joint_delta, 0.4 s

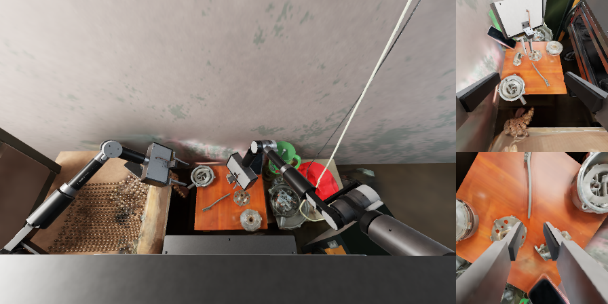R joints 135 -101 -119 -25 34 72 -107, 517 -18 95, -15 29 -94, 83 55 4, 25. L joints -95 -71 120 -102 -58 71 61, 496 188 266, 1 -71 -70, -100 -1 0, 82. Torso joints 265. Base. Camera 146 0 1011, 52 1 -85, 0 -100 -1

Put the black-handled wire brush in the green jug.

R514485503538556511511501
